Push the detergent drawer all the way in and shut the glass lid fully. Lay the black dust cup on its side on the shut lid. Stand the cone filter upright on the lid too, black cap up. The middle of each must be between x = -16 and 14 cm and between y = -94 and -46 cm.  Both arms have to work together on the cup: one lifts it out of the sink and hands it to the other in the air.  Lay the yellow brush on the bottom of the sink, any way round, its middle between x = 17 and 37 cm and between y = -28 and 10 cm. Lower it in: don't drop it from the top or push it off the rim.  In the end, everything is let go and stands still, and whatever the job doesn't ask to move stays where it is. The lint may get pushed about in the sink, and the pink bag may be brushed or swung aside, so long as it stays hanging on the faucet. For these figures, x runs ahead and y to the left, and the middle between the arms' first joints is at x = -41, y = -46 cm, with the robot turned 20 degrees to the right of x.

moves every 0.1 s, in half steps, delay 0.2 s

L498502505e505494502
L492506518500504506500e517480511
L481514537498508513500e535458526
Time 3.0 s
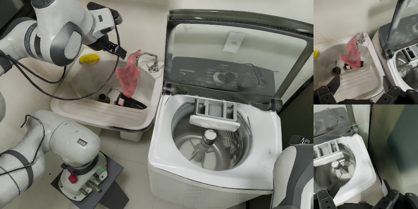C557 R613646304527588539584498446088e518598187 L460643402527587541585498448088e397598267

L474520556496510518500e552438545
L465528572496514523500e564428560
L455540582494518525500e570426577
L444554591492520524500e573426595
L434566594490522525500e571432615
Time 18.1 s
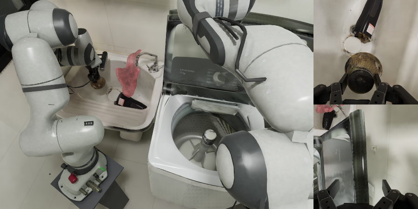C557 R546625431505584554516446583088e552582277 L405746457499600500495500400059e413596376

R502506499 L508436469
R504494499 L510434469
R501494491 L511436466
R499496485 L513438465
R499494479498500501500 L515440465
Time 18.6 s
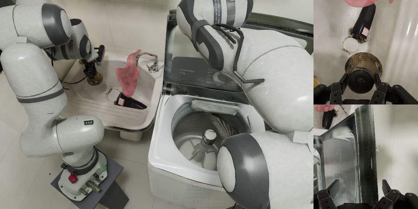C557 R546628430505584554516446583088e552581275 L406728451499600500495500400059e416584362

R496490472494500502500 L519440465
R494488466492500501500 L521440465
R492484460492500501500 L525442463
R491486458490500502485 L527444463
R492488454488500502485 L531446463
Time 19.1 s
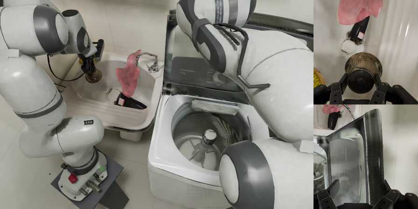C557 R545625423505586550516450585088e552579271 L411712442499600500495500400059e421576346

R491486452486500503487 L533446462
R492496448486500503484 L538448465
R491500452486500503487 L543450465
R491500452486502503487 L545454467
R491504446484502502483 L547458466
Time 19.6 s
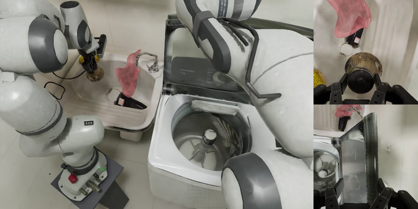C557 R543619413503590543517457589065e551577266 L419698433499600500495500400059e426572329

R492506448484500502487 L550460467
R492504454488500502489 L551464471
R495504470492500503500 L534476481
R499500492 L524482485
L525486487
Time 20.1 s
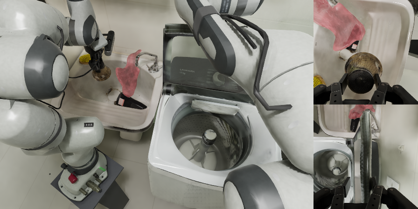C557 R541619401501594533518467593047e551576262 L431688426499600501495500400059e430572316

L531482485
L525484487
L517490489
L514492493
L514492493
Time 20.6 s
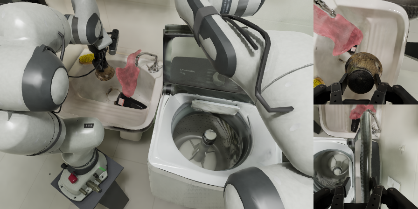C557 R541619401501594533518467593047e551575261 L436685423499600500495500400059e431572311

L514492493
L516492492
L514492493
L509494495
L505498496
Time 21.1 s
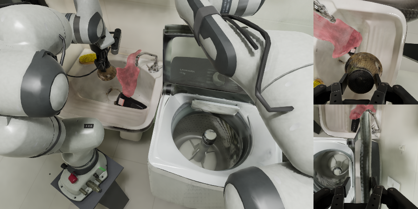C557 R541619401501594533518467593047e551575261 L438683422499600500495500400059e431573309

L504500499
hold
hold
hold
hold
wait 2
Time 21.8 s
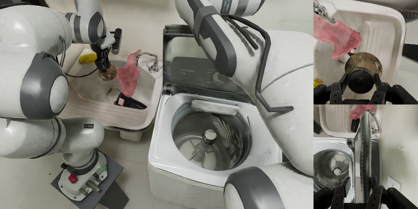C557 R541619401501594533518467593047e551575260 L439683421500600500495500400059e431573308

hold
R499504485
R496506472
R491512452498500501495
R490516442498500501495
R489520440498500501494
R487518441
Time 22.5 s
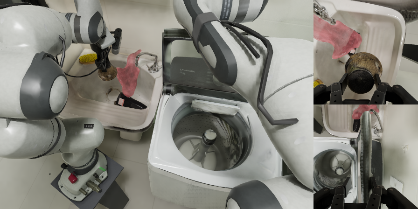C557 R540621393501595532518468593042e550574253 L439682421500600500495500400059e431573308

R487518441504500501500
R489520440506502500500
R488526436509502497500
R488528436511500496500
R490528442513500495500
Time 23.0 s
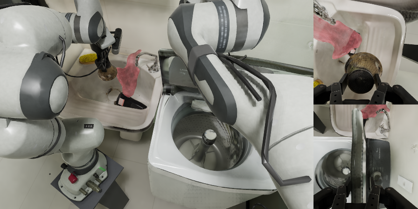C557 R536626377503594534518466592041e548572236 L439682421500600500495500400059e431573308

R489532440513502495500
R490532444515502495500
R491534446516502492500
R493538445516504490509
R496538448516504490509
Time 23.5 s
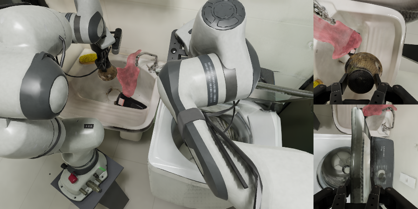C557 R533634362508589544517455588041e546575215 L439682421500600500495500400059e431573308

R499540451515506488514
R501540451514508486506
R504544454513510483513
R508542457513510483507
R512542462511510483511 L515502495
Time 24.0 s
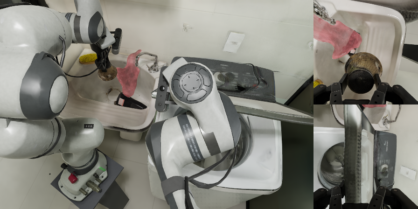C557 R531645347521583552516445582057e542583198 L439682421500600500495500400059e431573308

R512542462511512483500 L532504488
R512542464509512484506 L550506480
R510542462508510482500 L558506477
R510542464507510485500 L562506477
R510540464507512485500 L562506477
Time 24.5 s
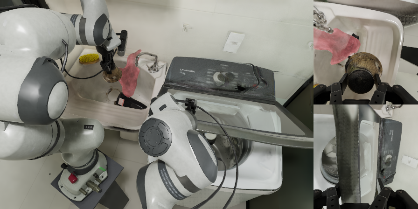C557 R531659336538575554515437576071e536591187 L448683418500600500494500400059e432573306

R509540465508510487500 L560506478
R507538468508510487500 L560506478
R506538470508510487500 L560508478
R504538471508510487500 L560508478
R504536475509510488500 L560508478
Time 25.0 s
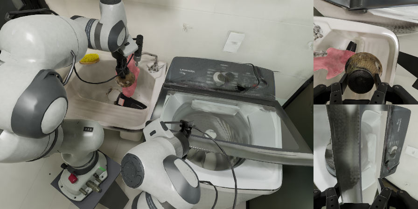C557 R532672326551567553514432572071e532596182 L465684412500600500494500400059e433574304

R502538476507510489500 L561508480
R501538478507508489500 L563510479
R499538481507508491500 L561510480
R499536485507508491500 L560510478
R499538485507506491500e478496515 L560510478504498499490
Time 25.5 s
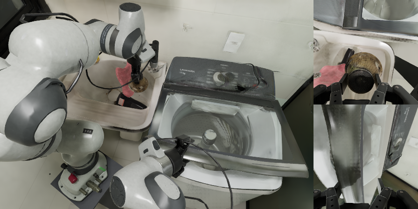C557 R532684319562559553513426566071e528598182 L481686405500600500494500400059e433574304

R500538487508506493500e476496517 L561510476
R498536488509504495500 L561512474504500499490
R499536492507502495500 L561512474
R499536492507502495500 L561514476504498499490
R500538494508502497500 L559514476504498501490
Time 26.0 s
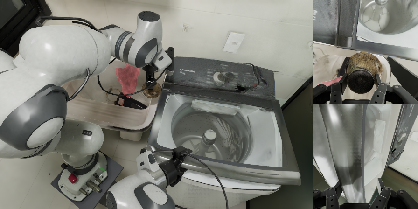C557 R531696314567552553512422562071e522598185 L496688398501600503494503400059e435574304

R498536494508502497500 L559512474506500500490
R498536494506502498500 L559512474
R499536496506502498500 L559512474506500498490
R500520500 L536510487
R501516502 L530508489
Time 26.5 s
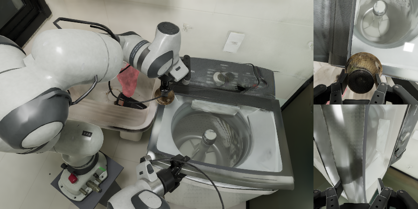C557 R531707312569549554512419558071e514600188 L512691391502600506495507400059e437574307

R501514502504500499500 L529508487503498501490
R500520500 L541510483
R501508502 L523506492
R501502504 L515504499502500499490
R501502504 L516506498
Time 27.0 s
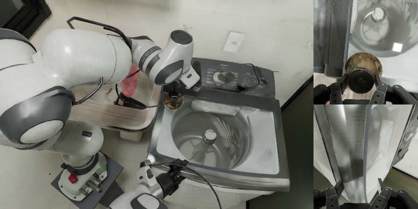C557 R531713311569548555511418557071e509602190 L519692386501600508495509400059e438573309

R501506504504500499500 L523508492
R501504504 L517506494
R501500504e491504505 L514504497502500499490
R501500504e492502507 L516504496
R502500506 L516504496
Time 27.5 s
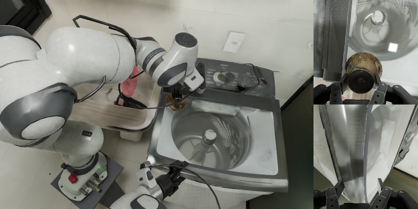C557 R530716310569547555511418556071e507603191 L523693385502600509495509401059e439573311

R502502506 L512504498
R502496506 L506504500
R502492506 L504502501
R502490506
R502490506
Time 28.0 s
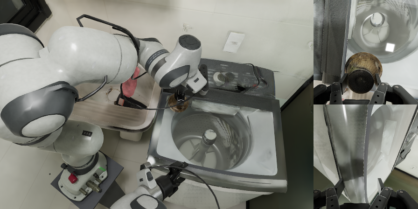C557 R530718310569547555511418556071e506603192 L525693384502600510495510401059e440573312

R502490506
R502490506
R502492506
R502494506
R502496506
R502496506
R502496506
R502496506
R502496506
R502496506
R502496506
R502496506
R502496506
R501500504
R501504502
R500514500
R500522500
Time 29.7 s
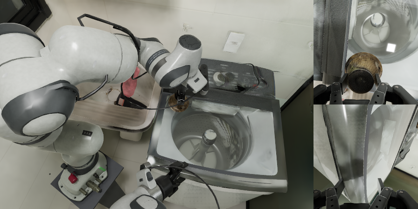C557 R530717310569547556511418556071e505603192 L526693384502599510495510401059e440573313

R500526500
R500526500
R499522492
R496520482
R494508466
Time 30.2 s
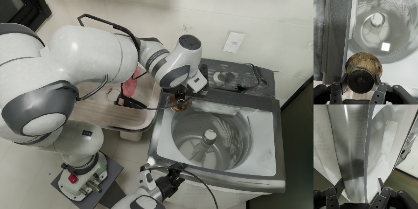C557 R530722310569546556510417555071e503605193 L526693384502599510495510401059e440573313

R489504453
R494476466498504505507 L505512496
R498450490495506510507 L511522494502500499490
R503454501493504509506 L511522494
R502460499493502509504 L511528496
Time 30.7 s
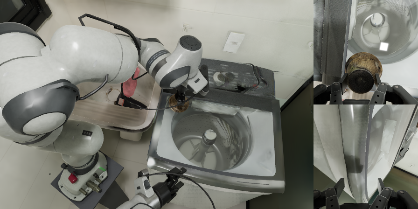C557 R529714306569547555513417555078e512601189 L527696383502599510495510401059e441573316

R501458502496502508505 L513532495
R501456502496502508500 L517536494
R503480497 L508518499
R501488497497502503505e520488501 L501508502
R500486500495502504505e518488504 L499506498
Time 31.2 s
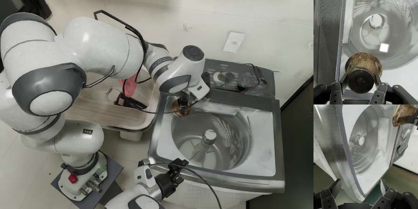C557 R529703308568551553518419555083e522596187 L530703382503599510495510401059e442574323

R500484500495502504500 L498510501
R501492496 L500510500
R501494497497500503500 L499508503
R501496497 L500506500
R501498496 L500506500
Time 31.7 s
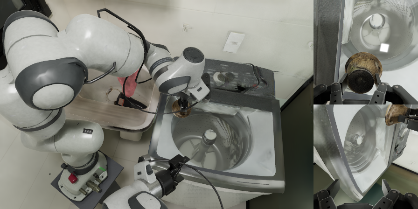C557 R529698309567552552520419556088e526595185 L530704382502599511495511401059e442574326

R501498496 L500508500
R499496498497502503500 L500508500
R501504496 L497504499500500500518
R500510494 L497504499500500500518
R499514492 L497504499500500500518
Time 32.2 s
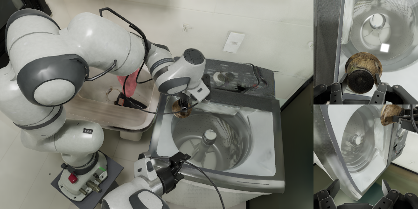C557 R529694310567554551522420556088e528595184 L530705383502599511495511401059e442574328

R500514494 L497504499500500500511
R500514494
R500514494
R499510496
R499506498
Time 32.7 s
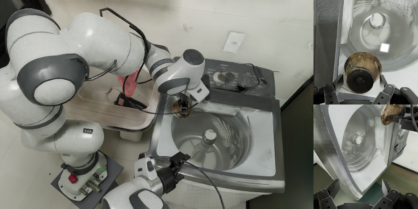C557 R529695309567555551522421557088e529595184 L530706382502599511495511401076e442574328

hold
hold
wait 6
R506494506500502506500 L491472503
R512490510498506511500 L481446505
R521482516495508517500 L456446514496500501500
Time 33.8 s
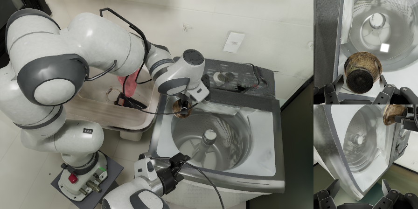C557 R529696309566556550524421557088e529595185 L530705383503599511495511401076e442574325

R523478515494510519500 L442470517494502502500
R516484509498506511500 L460494519494502500500
R516484509496506512500 L462498518494500500500
R519480512496508518500 L454496515494500500500
R526474518494512524500 L436496528494500500500
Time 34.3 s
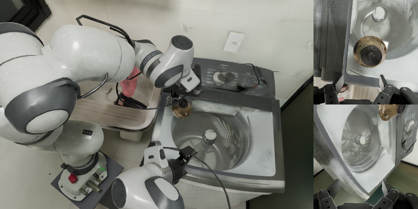C557 R534693312562566543538427557088e531593185 L519697387501600508495508400076e439573313

R526478518495510521500 L436498528494502500500
R526478518494510519500 L440500522494502500500
R526476518495510521500 L441500524494500500500
R523476517495512521500 L437504521496502499494
R523476517495514521500 L438506518496502501494
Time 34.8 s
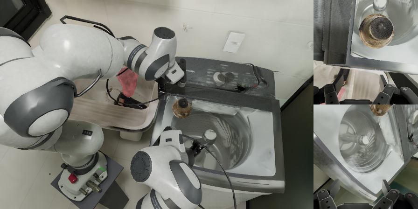C557 R541686317550581532560441554088e533591188 L500698395500600503495503400075e437573311

R525476516494514519500 L437506521
R524478519494514519500 L439508520497502499494
R524478519494514519500 L437512519497502499494
R523478517496514518500 L437514519
R523478517495516517500 L440514517500502500495
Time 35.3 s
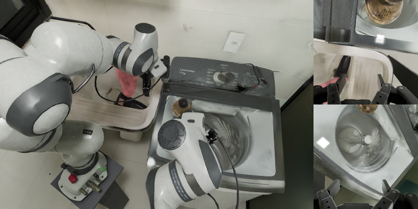C557 R547681322539589524575454547088e533587193 L485700400500600500494500400064e435573310

R523478517495516517500 L440514516500502500495
R524478519495516517500 L437516514500502500491
R525478521497518516500 L436516517500502500495
R523480517497520514500 L437518521500504500489
R524478519497520514500 L438520523499504498493
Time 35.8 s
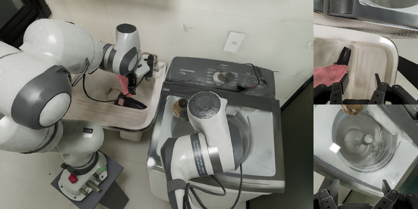C557 R554676327528595516588468534088e533583201 L469704405499600500493500400053e434573312

R524478519497520514500 L442522523499502498495
R522480520498520511500 L443522525501504497495
R521480518498522511500 L444524527501504497495
R521480518498520511500 L444526527
R523480517497520510500 L446526532500504500500
